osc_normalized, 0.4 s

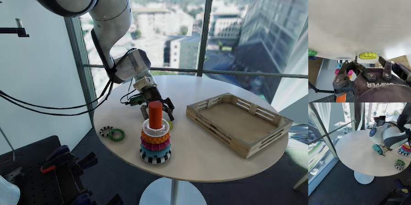R 573 -38 13, -9 -76 -64, 99 -12 -1, 81. Camera 202 -436 416, 54 69 -49, 78 -62 0

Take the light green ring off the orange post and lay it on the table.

[0.014, 0.075, 0.230, -0.004, -0.004, 0.001, -1.00]
